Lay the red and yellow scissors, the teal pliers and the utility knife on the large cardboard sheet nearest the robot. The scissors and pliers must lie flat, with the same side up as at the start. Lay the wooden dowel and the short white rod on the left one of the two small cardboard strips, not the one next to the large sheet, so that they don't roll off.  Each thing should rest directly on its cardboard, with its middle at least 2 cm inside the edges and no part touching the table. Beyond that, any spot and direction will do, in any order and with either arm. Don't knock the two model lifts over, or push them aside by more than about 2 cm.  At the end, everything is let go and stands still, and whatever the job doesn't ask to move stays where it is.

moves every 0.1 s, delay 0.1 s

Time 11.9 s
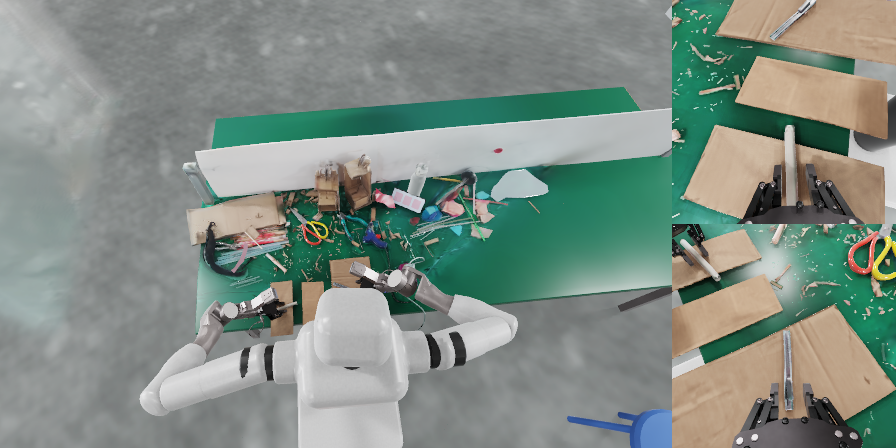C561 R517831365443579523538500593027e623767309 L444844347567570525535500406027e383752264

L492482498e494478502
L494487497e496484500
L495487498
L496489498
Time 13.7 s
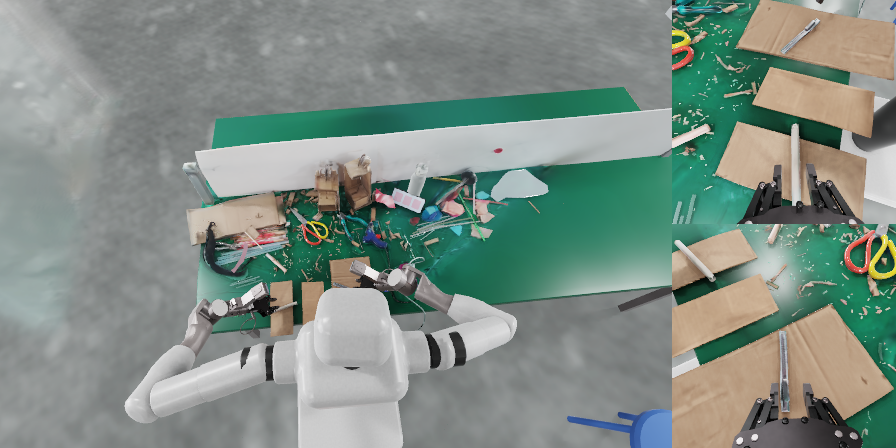C561 R517832368443579524540500592027e622768309 L439832349565570530541500409027e381742260

R496500537501512502500 L501502516500483499500
R495501536501513502505 L502502514500482499500
R496502536501514502505 L503501514501482498500
R494501535501513502505 L502501514501482498505
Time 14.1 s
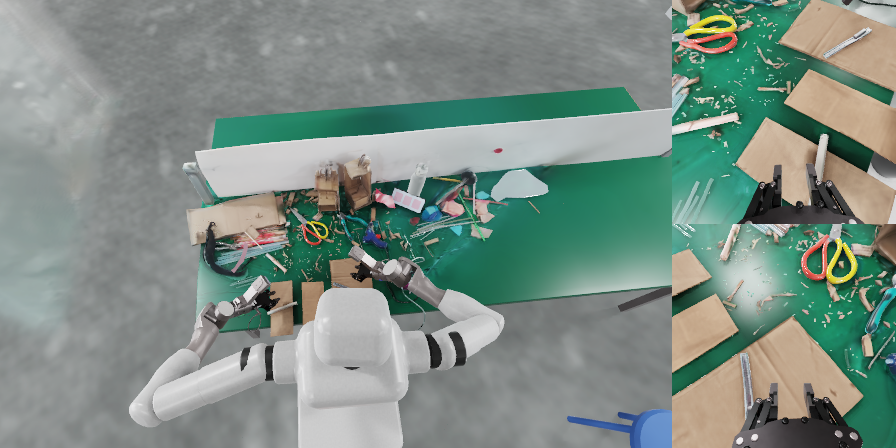C561 R516833383447577535555500583030e615774313 L438833356556570545563500422027e383746257

R496502534501513502500 L502501514500481499505
R495501535501513502500 L502501515500482499500e514525486
R495502535501513502500 L503500515501482498500e516529486
R494501535502513502500 L502500516502481498500
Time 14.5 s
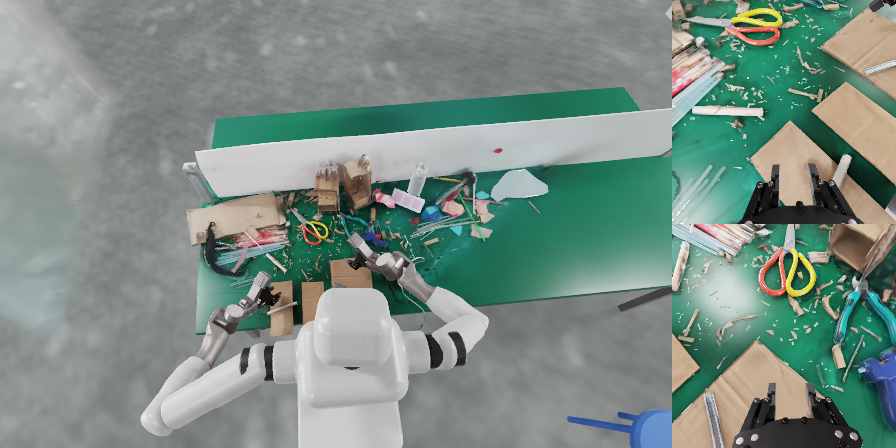C561 R515834398453576546570500571033e606781315 L437834362541569559582500442031e388754252

R495500536502514502500 L504500515501482499500
R495500535501514502500 L504501515501482499500
R495501535501513501500 L504500516502482498500
R495500536502513501500 L504501515501482498506
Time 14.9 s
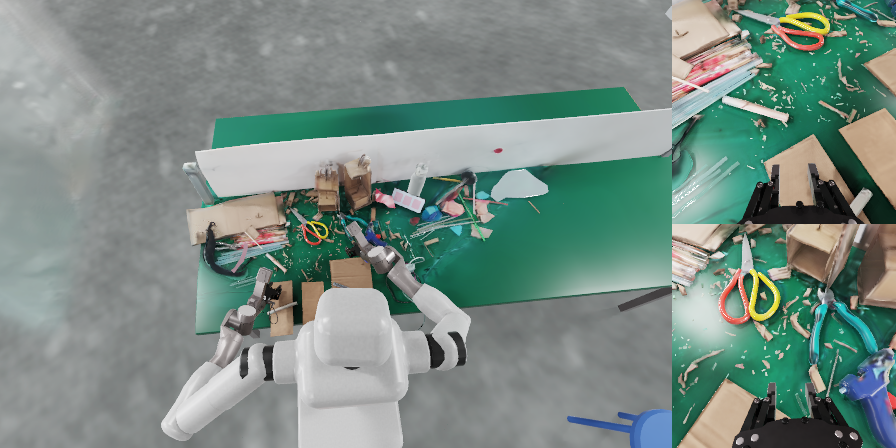C561 R513835413463574556583500555033e594787318 L436835368523568569594501467031e396767249

R494499536502513502500 L504500516501481498506
R494500536502513502500 L504500516501481498505
R495500537502513501500 L504500516501482498500
R495499536501510501500 L504501516502482499500
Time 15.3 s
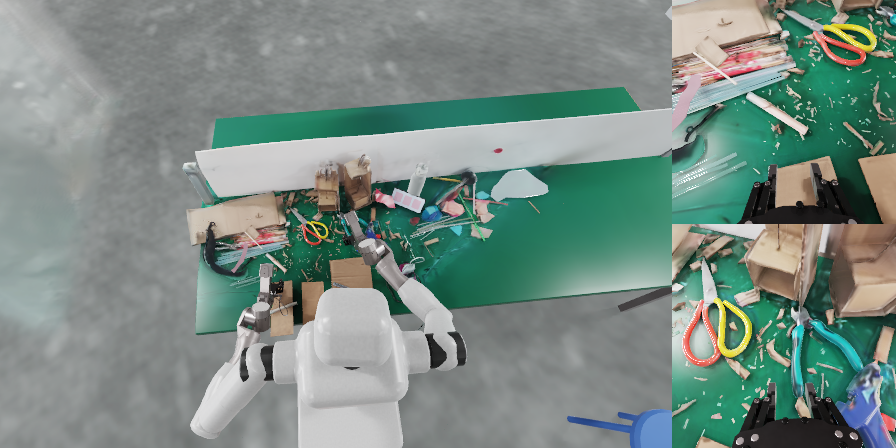C561 R512836427473572564592500538033e581789323 L435836374503567574600501495038e410781249

R495498536501507501500 L504502516501482499500
R498498523501503500500 L505503516501482498500
R498497508 L503501517502481499500e551526517
R499498502 L503502516501482499500e552522519
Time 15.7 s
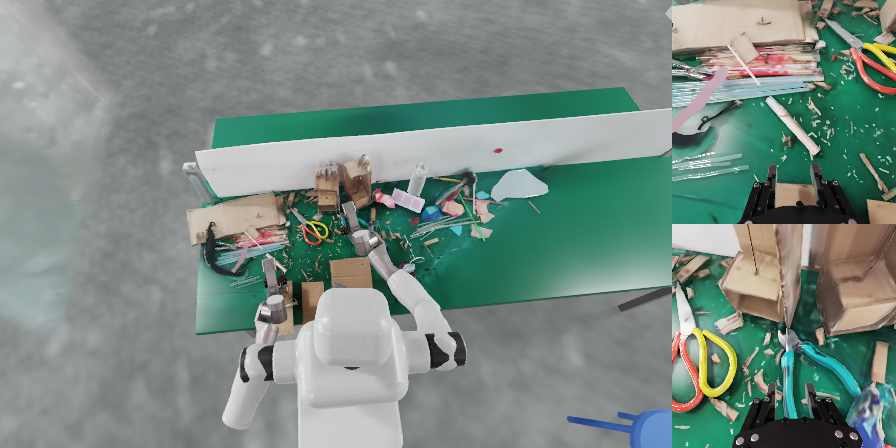C561 R510836438478571567595501530033e572786329 L434836380482566573597501522038e427793255

R498499501 L504503516500482499500
R498499501 L503503516501481499500
R498498501 L505502516501482499500
R499498500 L504503516501482499500e526506533
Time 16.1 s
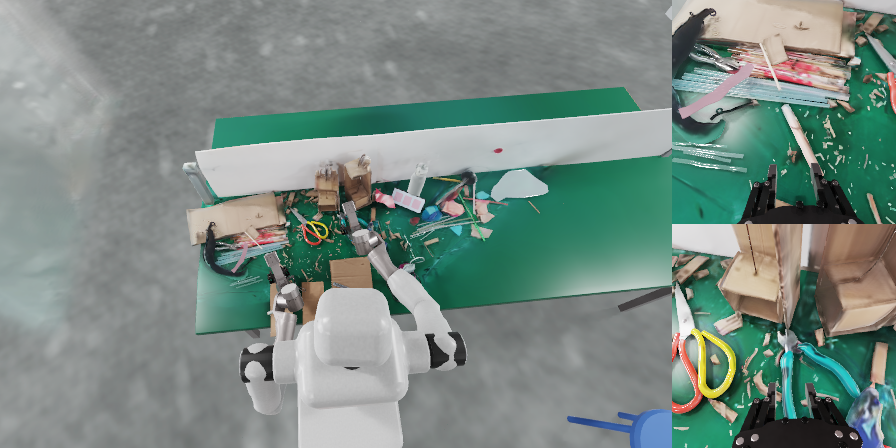C561 R510836438478571567595500530033e572786329 L434837386463565566588501548038e446800264

R499499500 L503502516501483499500e519504535
L503501512500491500500
L504500510500495500500
L501501509500495500500
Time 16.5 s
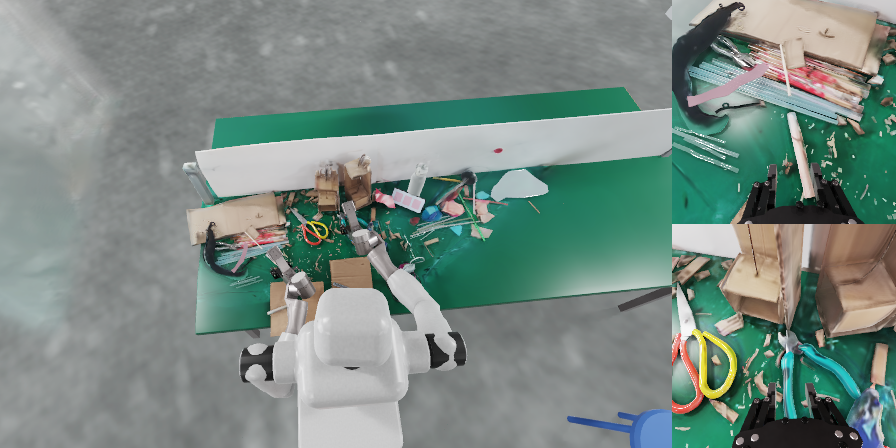C561 R510836438478571567595500531033e572786329 L434838391451565558576500564038e453801275

L502501509500496500500e497500516
L500501508500496500500e494500515
L499500509501497501500
L500501508501496501500
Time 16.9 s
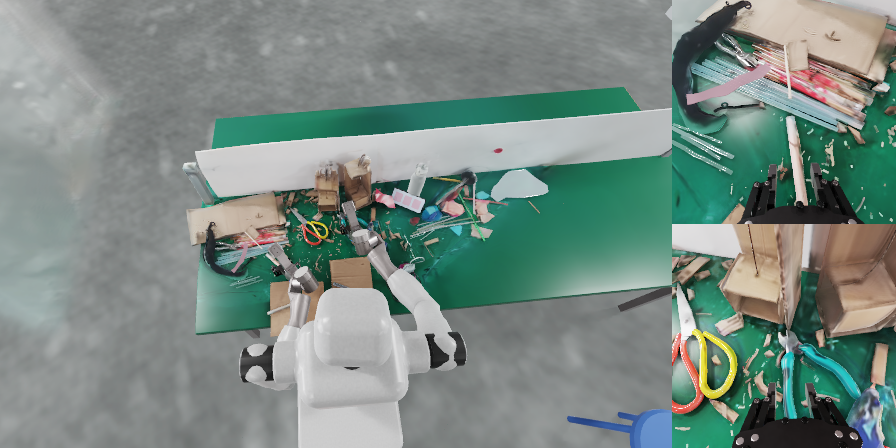C561 R510836438478571567595500531033e572786329 L434838394447565555572500569038e454801281

L501501506500496500500
L502500504
L500500502e496500504
Le495500503
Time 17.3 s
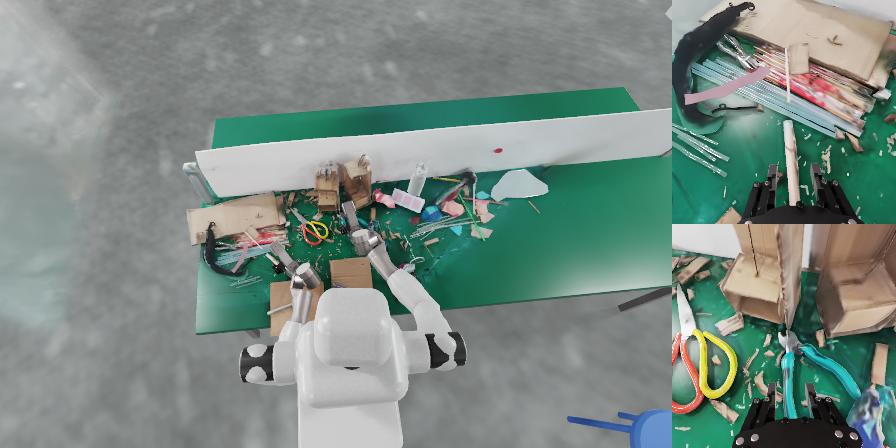C561 R510836438478571567595500531033e572786329 L434839396445565553569500572038e455801284

hold
hold
hold
R498509506 L498504503
R496517511 L495509505
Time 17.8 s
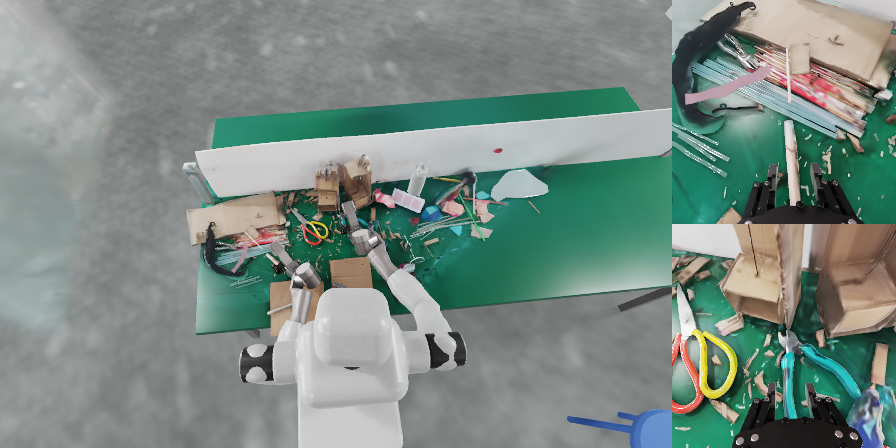C561 R510836439478571567595500531033e571786330 L434839396445564553569500572038e454801285

R497522513 L494511506
R497522514 L493512505
R497520512 L491514507
R497517510 L490517508e488499510
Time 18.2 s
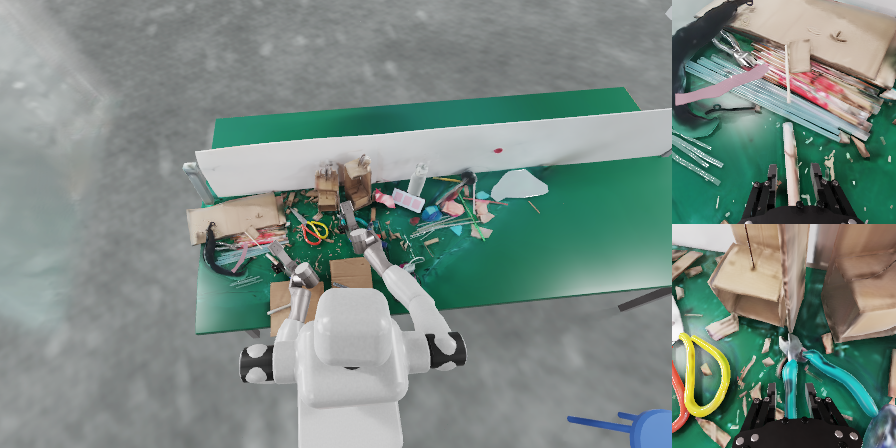C561 R508844444478571567595500531033e567783333 L432844398445564553570500572038e453801286

R499512507 L491513507e488499509
R500508505 L494508505
R500504503500499500466 L498504503500500501462
R500501501500499500466 L500502501500500501462
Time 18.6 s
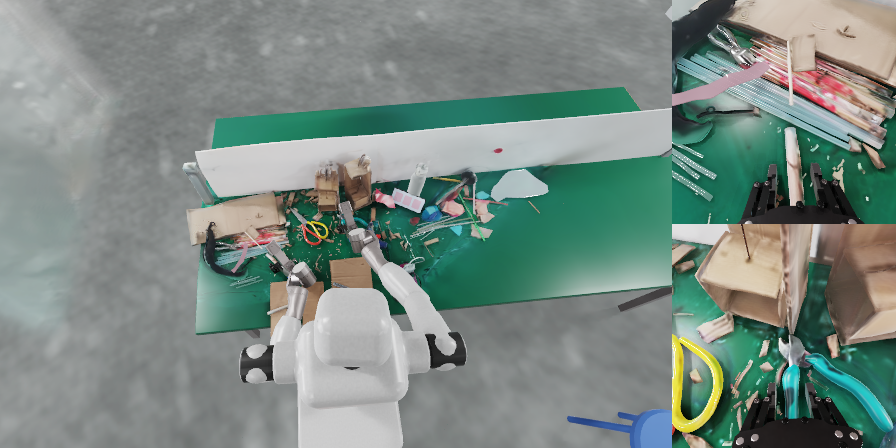C561 R507849447478571567595500531027e563781336 L429848400445564553569500572031e450801289

R501500500500500500479 L501500501500500500476
R502500500500501500482 L500499500500500500486
R502500500500501500482 L500499500500500500486
R501500500500500500482 L500500500500500500486
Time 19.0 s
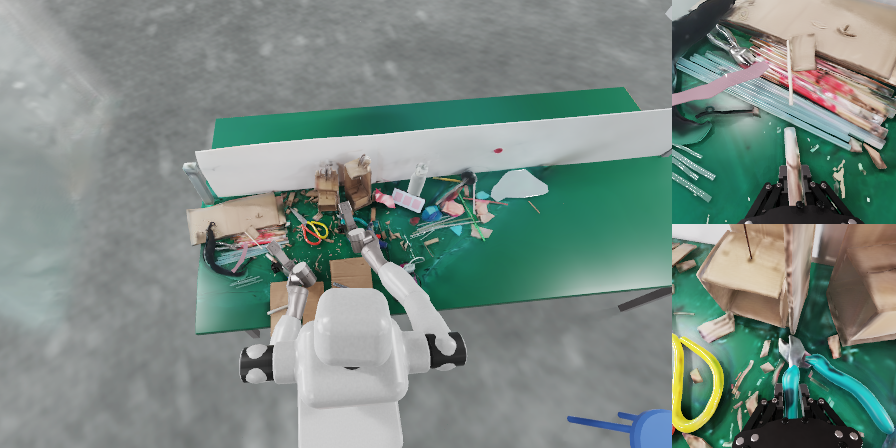C561 R507849447478571567595500531018e563781336 L429849401444564553569500572015e450801289

R499496499 L500496500
R497493497 L500493500
R494485496 L500485500
R494479495 L500480500
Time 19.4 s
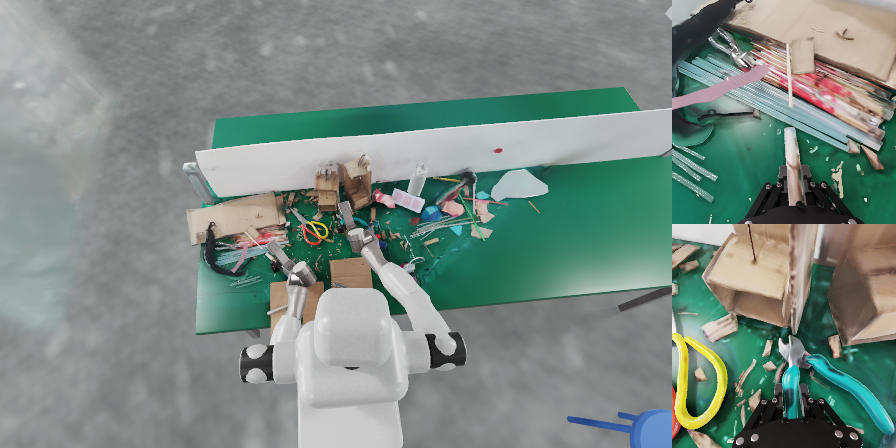C561 R506847445478571567595500532018e563781336 L429846401444564553569501572015e450801289

R494476494e511501498 L500477501
R495476492e512502498 L501477501
R498486495 L500486501
R499494499 L500495501
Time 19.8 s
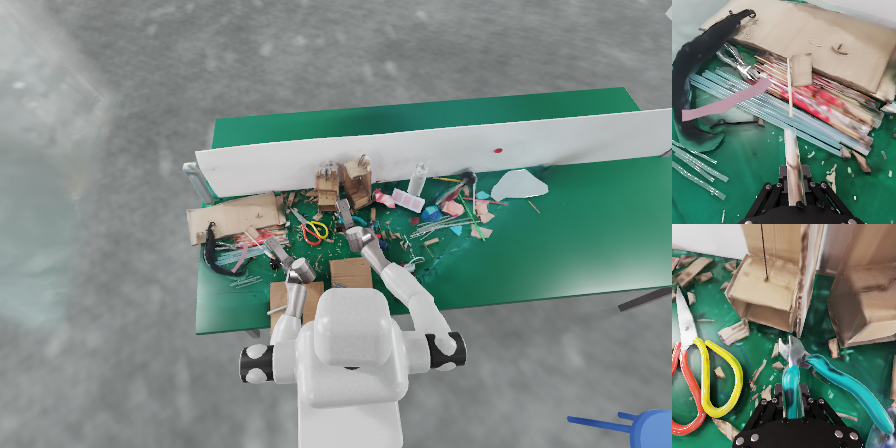C561 R504838443478571567595500531018e567782335 L429838401444564553569501572015e450801289

hold
hold
hold
hold
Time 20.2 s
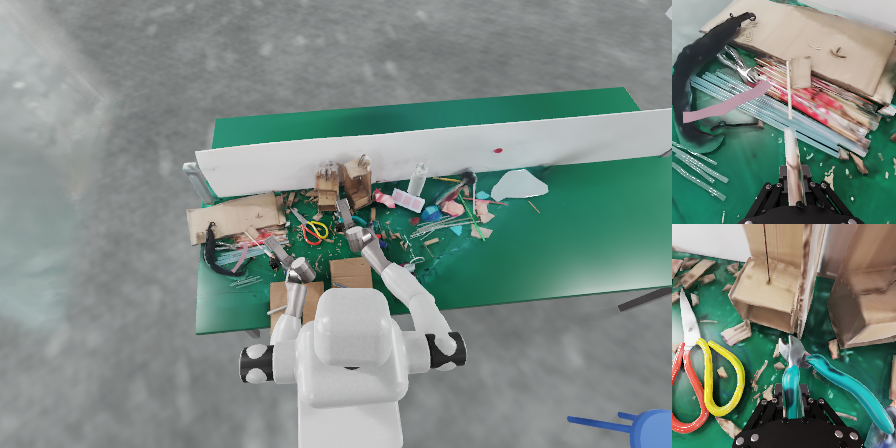C561 R504838442478571567595500532018e568783334 L429837401444564553569500572015e449801288

R496499488500497500490 L502500492500507500490
R492499475500495500490 L504500485500513500490
R491500468500490500490 L503501484500517500490
R490501466500485500490 L504501487500519500490
R494501467500484500490 L501500488500520501490
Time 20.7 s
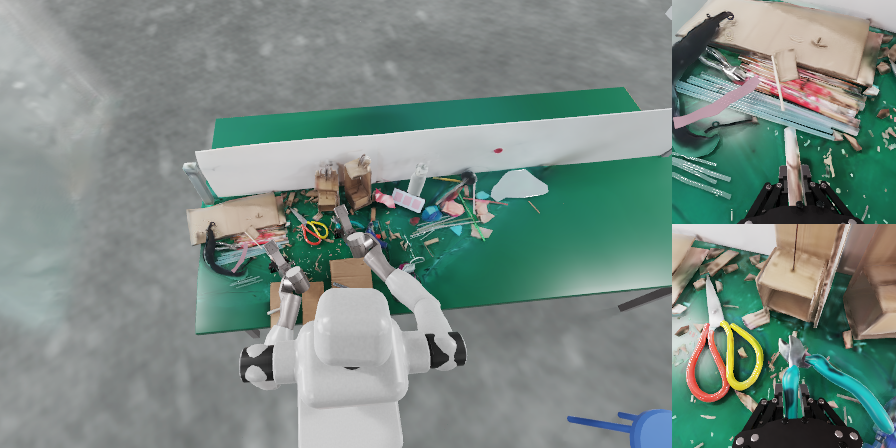C561 R501837433470571564591501542018e574785330 L431837397456565563582499558015e441801279

R496501466500485499490 L502500488500520501490
R500501466501485499490 L501500487500519501490
R501501466501484499490 L501500487499519501490
R505502467500484499490 L500500488499519502490
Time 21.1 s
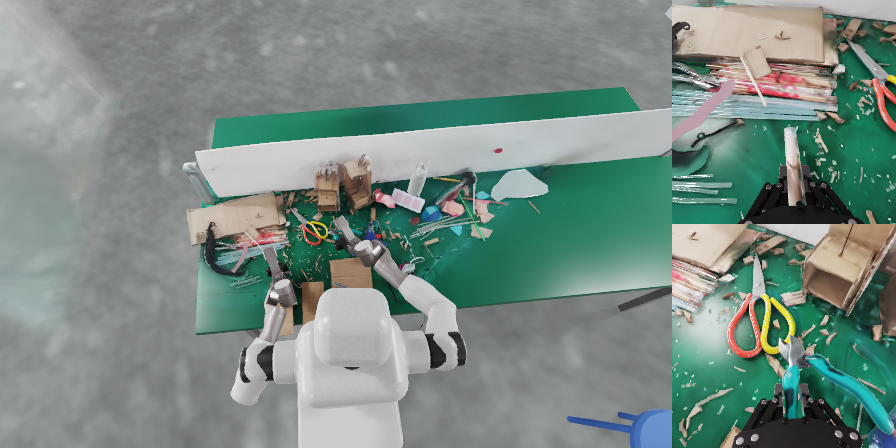C561 R500837419456571556579501561018e587784327 L433837392477564573595499532015e425796269

R506501467500484500490 L500500489500519502490
R510500468501485499490 L500501488500519501490e464475485
R512501469501485499490e529489489 L500500488500519501490e466473488
R512501468500485500490e527488489 L499500488500519501490
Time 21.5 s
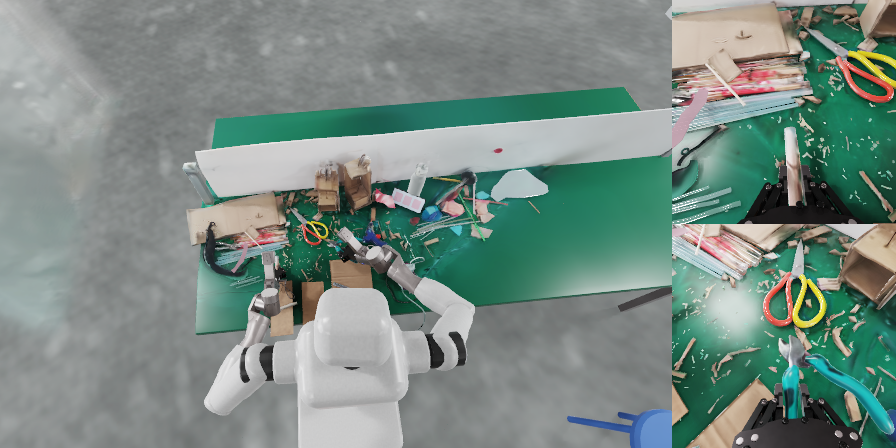C561 R503837405445571544563500578018e600780324 L435837388498564576600499503015e410787263

R513502468500485500490 L499500488500520501490
R514503469501485499490 L498501488500519502490
R514503470500485499490 L498502488500519502490
R513506470500488499490 L499502488500519502490
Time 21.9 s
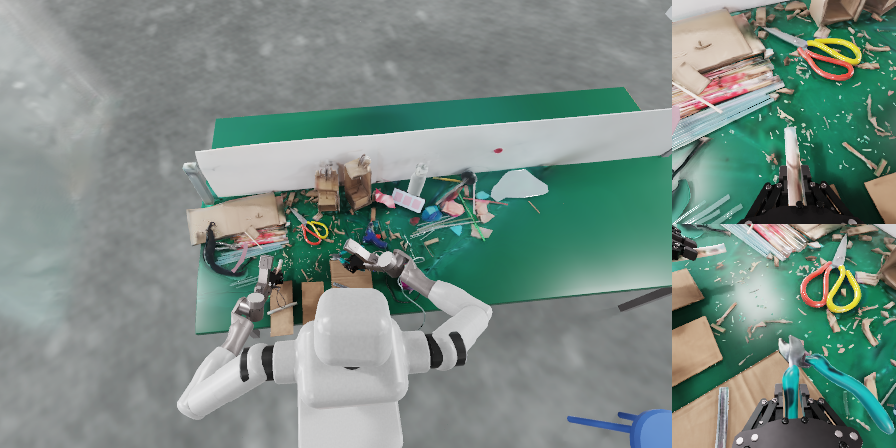C561 R508838392436570531544500590018e610774320 L437837384520564574597499475015e397774261

R513508472501491500490 L497502489500519502490
R509516475500495500490 L499502489499519501490
R508524481 L498502489499519502490
R503521488 L498502490500519502490e490485508
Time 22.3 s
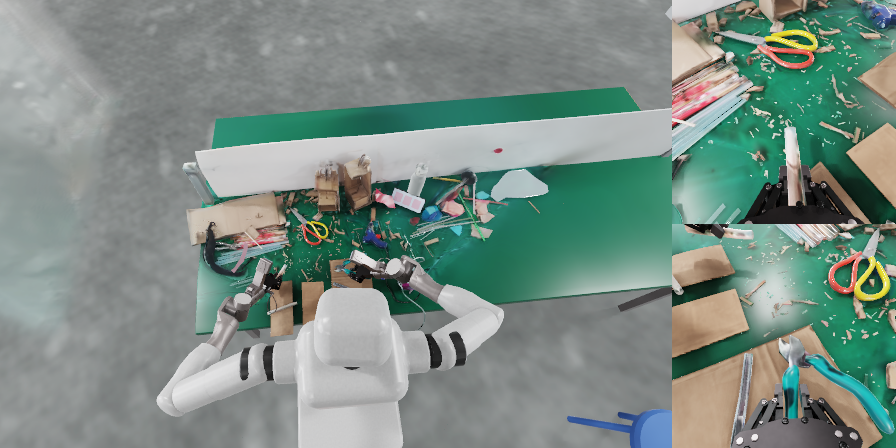C561 R512842382433570524534499594018e616771317 L438837379540564565586499448015e388764263

R502517495 L499502489500519501490e493489508
R500509500500501500516 L499501490500518501490
R499503499500500500516 L499502490500519501490
R500502499500500500513 L500503490500519501490
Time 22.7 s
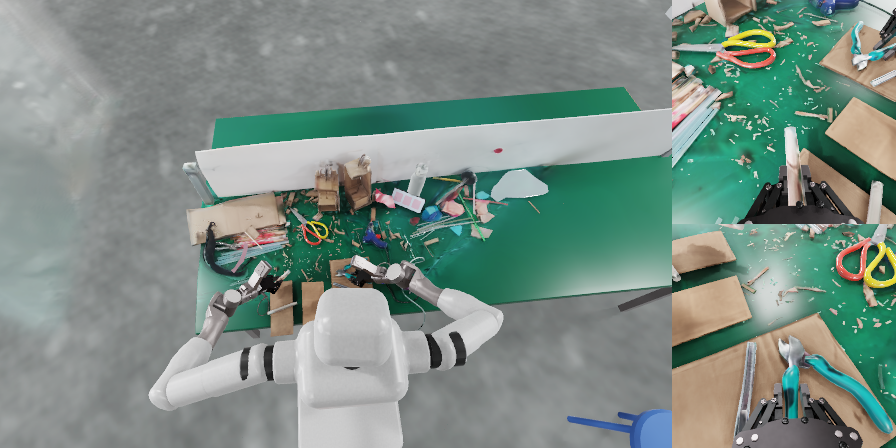C561 R513847380434571525534499594025e616772315 L440837374557564551567499426015e385759267

L498502491500518501490
R502497498 L499501491500519501490
R503492498 L499502491501519501490
R507482497 L501504490501517500490
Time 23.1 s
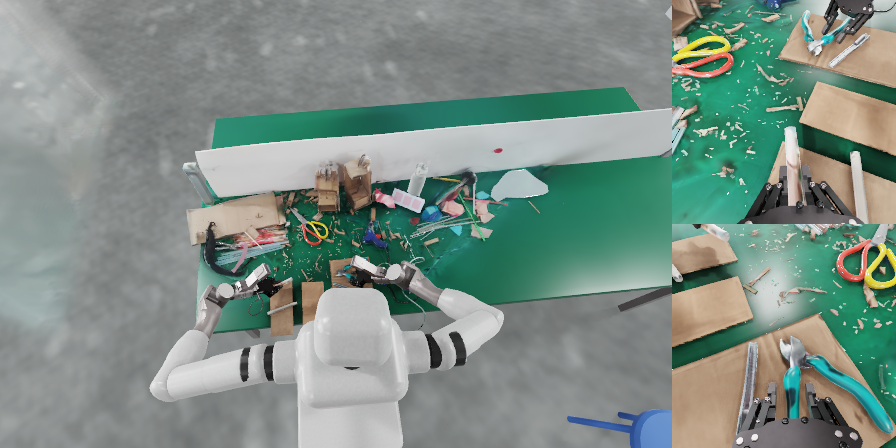C561 R513846380433570524534499594033e616771315 L441838369569564533543500410015e385760272

R510473497 L502506486500516500490
R512467497 L503513485500509500490
R513466497e514487490 L503519486
R509478499e508493492 L503516487
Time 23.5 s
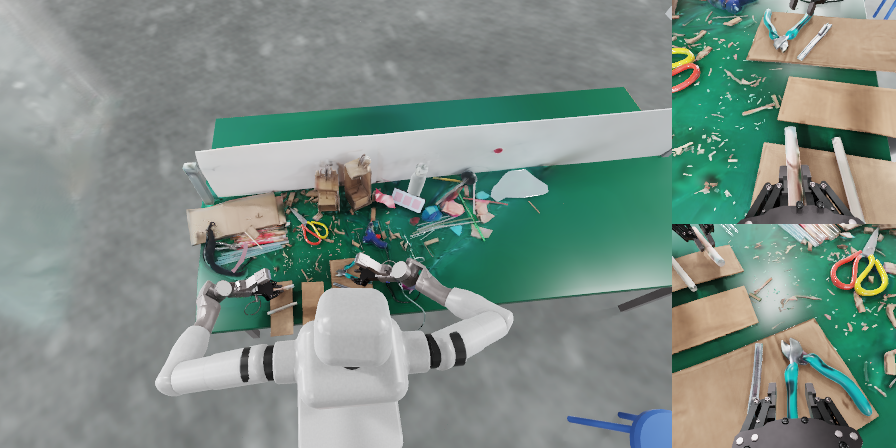C561 R517835378433571524534500594033e621767313 L442841364574564521527501404015e386763276

R504492500 L501514492
L500514498
L500510499499501500516
L500503500499501500516
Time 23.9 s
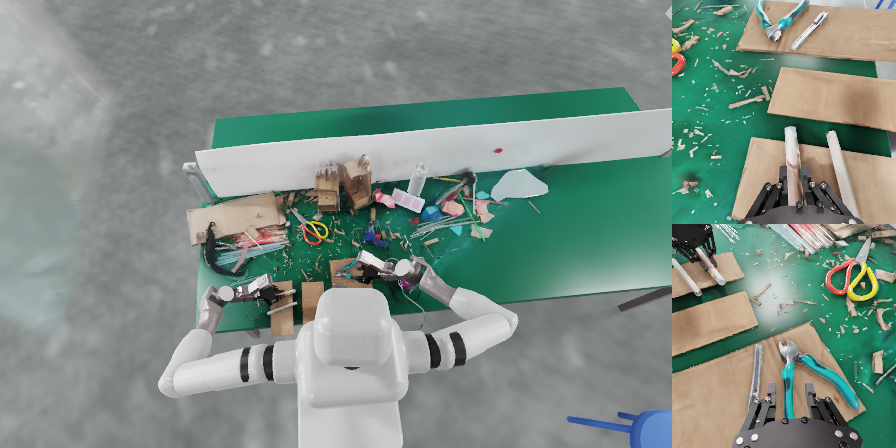C561 R518831378433570525534499594033e623765311 L443846361574564521527500404016e387765275

L499501500500500501513
L499502498
L499501498
hold
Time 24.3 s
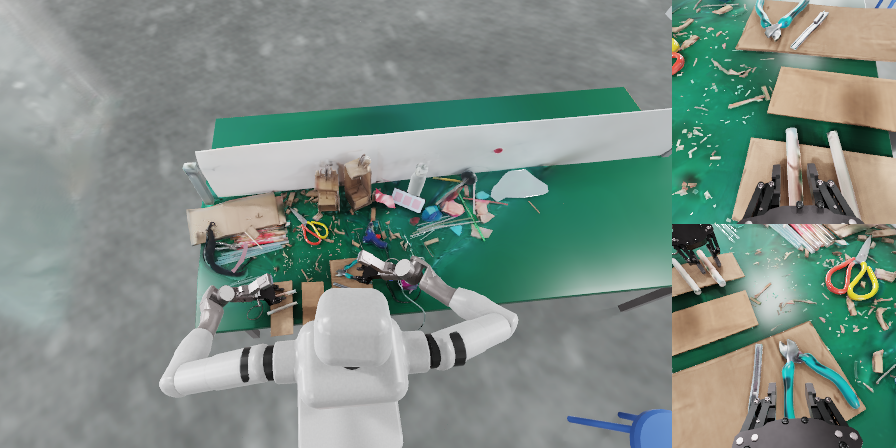C561 R519831378434571525534499594033e623765311 L443846362574564521527500404030e387765275

hold
L498496499
L496491498
L493482498
L491478498
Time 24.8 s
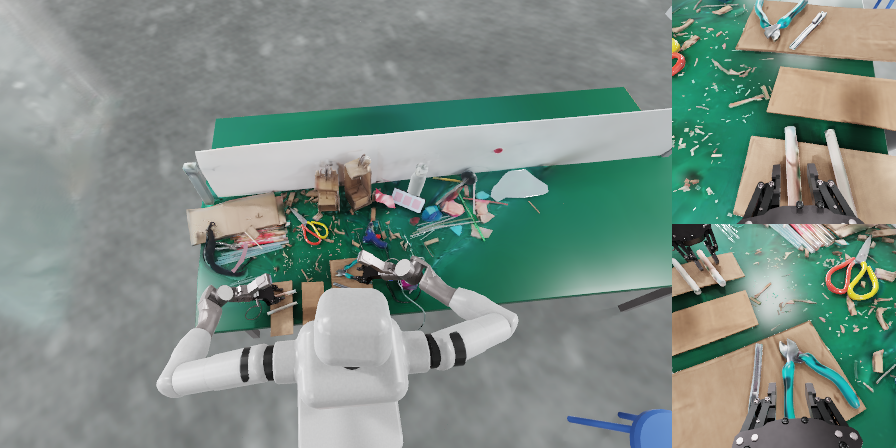C561 R519831378434571525534499594033e623765311 L441844361574565520527500404030e386763275

L492482499
L494486498e496491496
L495487498
L496488500
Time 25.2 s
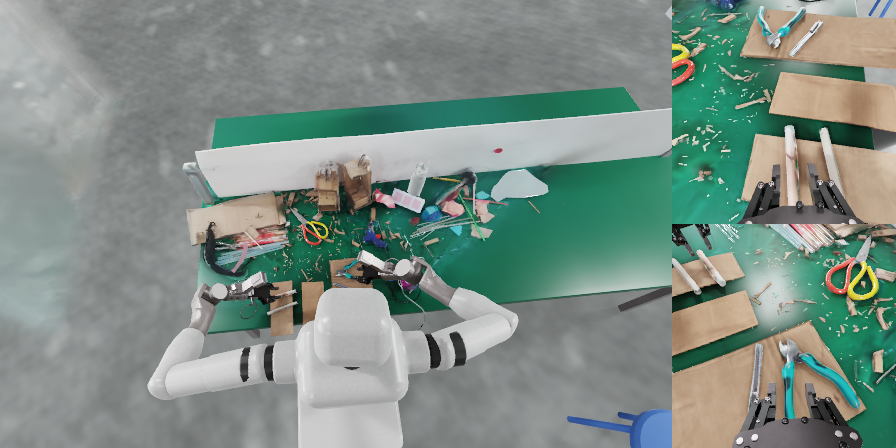C561 R519831378434571525534499594033e623765311 L439837360574565520527500404030e383757273

L497490500
L498492499
L497493499
L497493500
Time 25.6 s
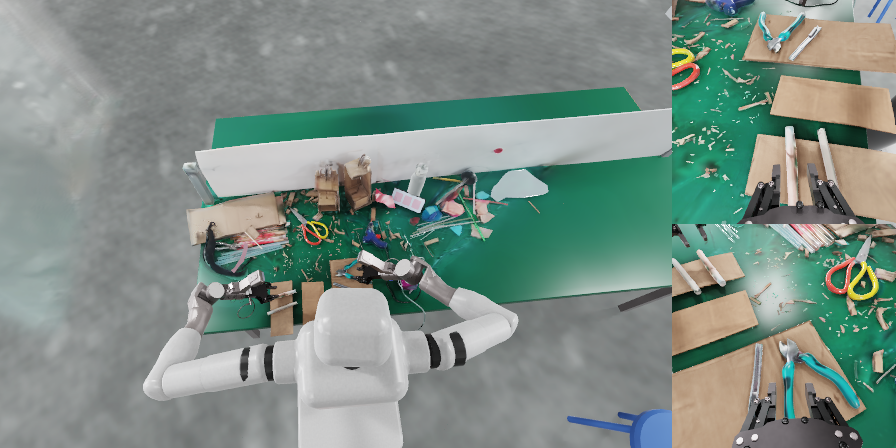C561 R519831378434571525534499594033e623765311 L437834360574565520527500404030e382754273

L498492500
L498493500
L499496500
hold
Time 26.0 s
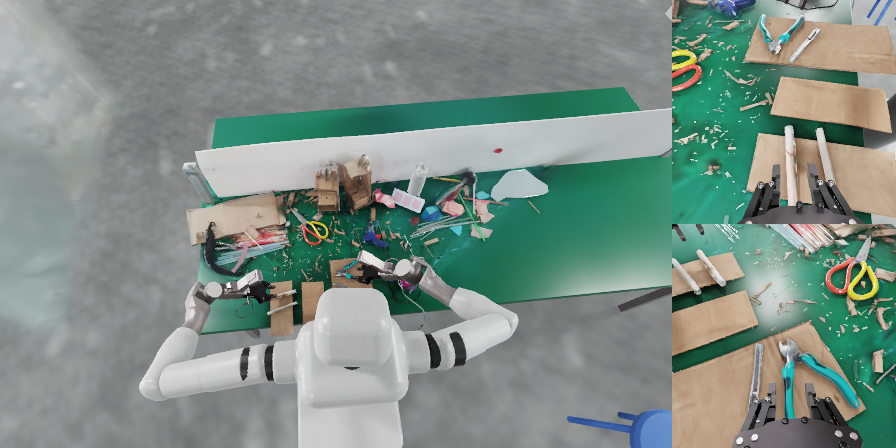C561 R519831378434571525534499594033e623765311 L436831359573565520527500404030e381752272

hold
hold
L500499502
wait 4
R509494506500502501500 L506501512500496500500
R519487511500505501500 L512501523500492500500
R525483516501509501500 L516501525500488500500
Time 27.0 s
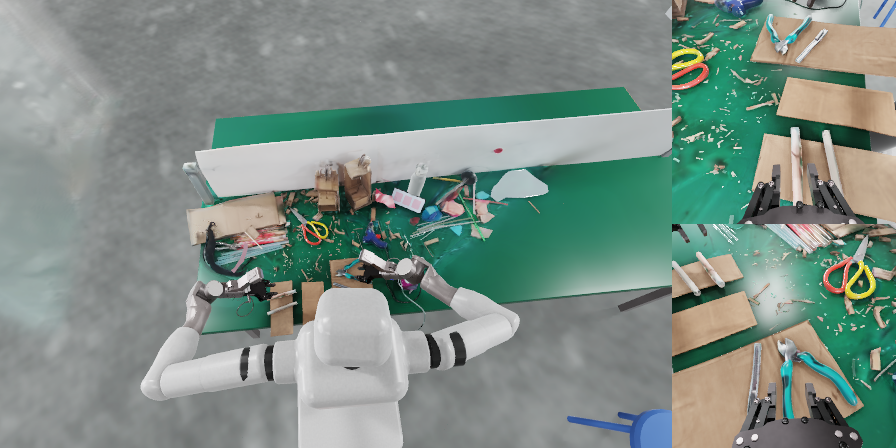C561 R521830379433570526536500593033e624764310 L437831363572565523531500405030e382753273

R525483515501511501500 L515501524500484500500
R525485514501511501500 L514501521500483500500
R525485514501511501500 L514501519499483500500
R525484515501511501500 L514501520499483500500
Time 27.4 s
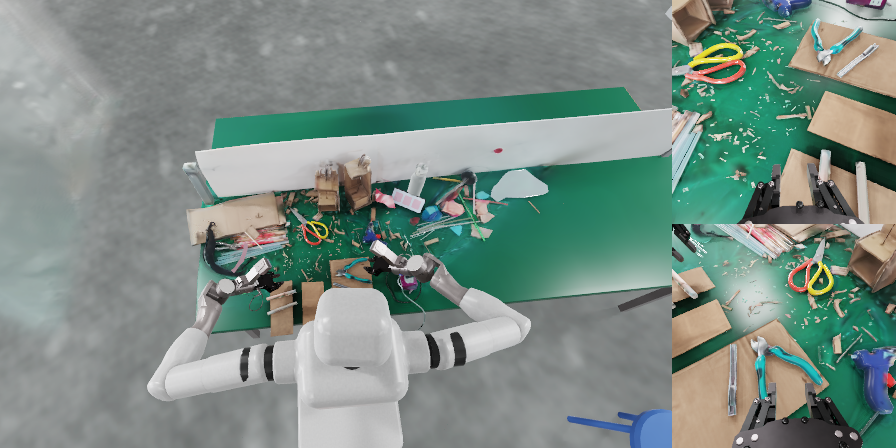C561 R531823386437569536550501586033e628759306 L441832374564566540553500415030e384759272

R525484515501511501500 L515500521500483500500
R525484514501512501500 L515500521500483500500
R525484514502512500500 L515499521500483500500
R524484514502511500505 L516499521500483499500
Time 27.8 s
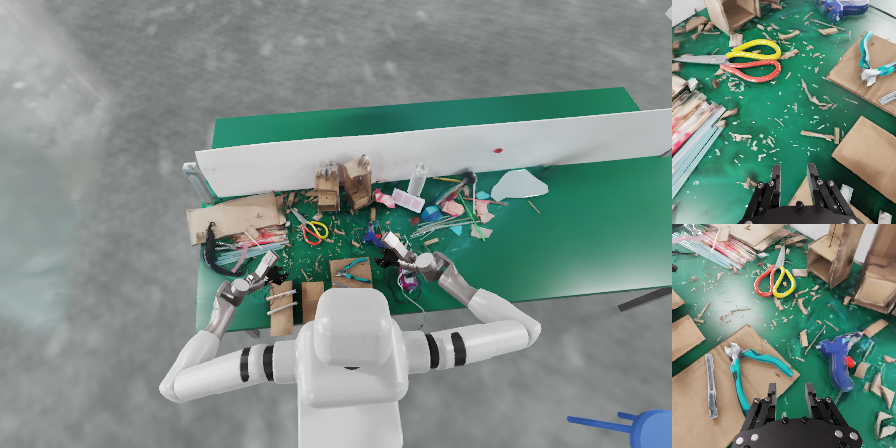C561 R541816393443567548564501576033e632754303 L445833383550567555574501432030e389767271

R524484514501511501505 L517500521499483499500e529537502
R525484514501511501505 L516500521499483499500e534539505
R524484514502511501500 L516498523500483499500
R521486513502509501500e503495494 L515498523500483500500
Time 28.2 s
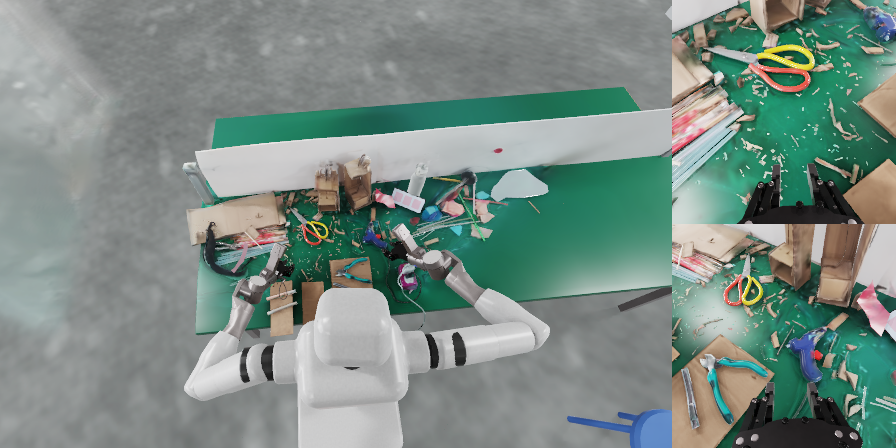C561 R551810399451565557576501565038e634749300 L449834392534568565589500454030e401781273

R518488510501506500500e502497495 L517499522500483499500
R514492507500504500500 L517500522499483499500
R511494506 L516501522499483499500
R507497504 L516500523500483499500
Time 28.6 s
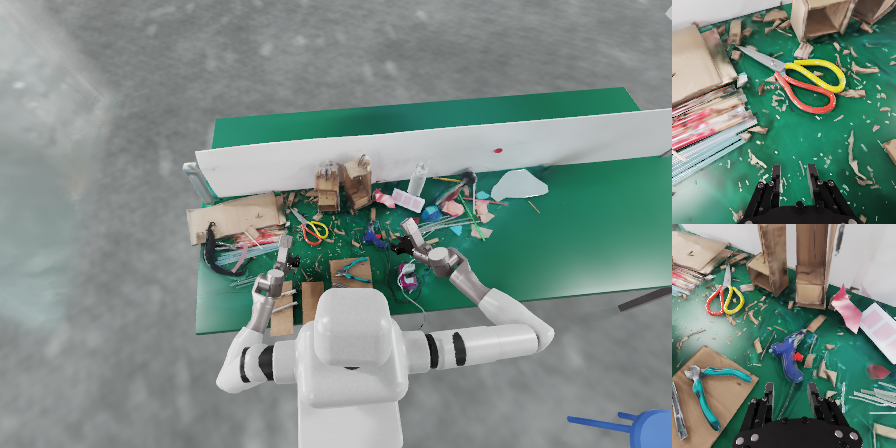C561 R557805403455564562581501559039e635747299 L453834402515569571598501479030e419794279

R503499503 L516501522499482499500
L516501522499482499500
L516501522499483499500
L514502522499483499500e541499527
